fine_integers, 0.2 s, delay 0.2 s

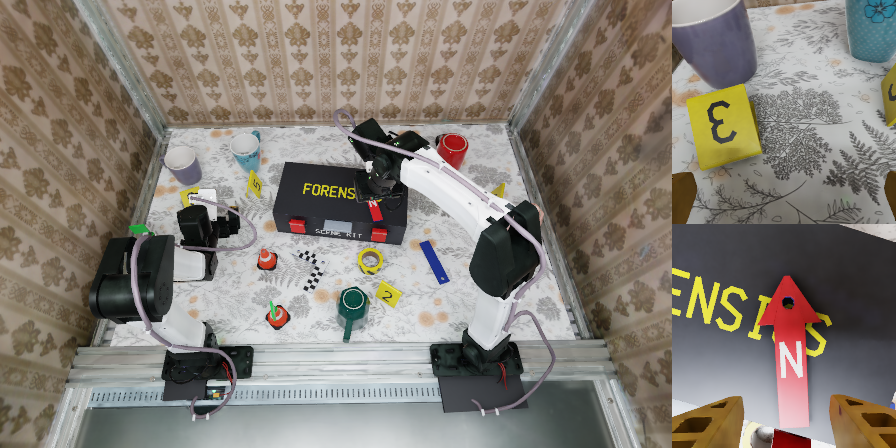R 356 -83 168, 34 6 -94, 17 -99 0, 42. L 377 342 64, 88 17 -44, 13 -98 -12, 93. Camera -159 8 901, 51 0 -86, -1 -100 -1
35560,-8300,16825,-30553,-2612,-5399,4193,37684,34216,6365,-25329,-720,-15511,9300

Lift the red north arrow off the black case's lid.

37374,-8117,13221,-30296,-3184,-5546,4190,37687,34216,6371,-25327,-721,-15514,9300
